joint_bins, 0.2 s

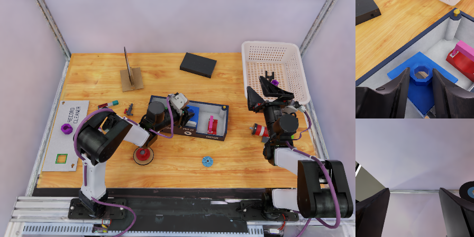R joints 1 74 18 67 -5 107, 370 -252 270, 98 10 18, 14 30 -94, 71. L joints -37 112 44 59 17 4, 371 -26 92, 59 -79 -17, -80 -60 -1, 32. Camera -171 17 974, 50 1 -87, 1 -100 0

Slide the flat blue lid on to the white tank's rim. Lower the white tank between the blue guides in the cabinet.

128 128 128 128 128 128 214 128 129 127 130 128 128 0
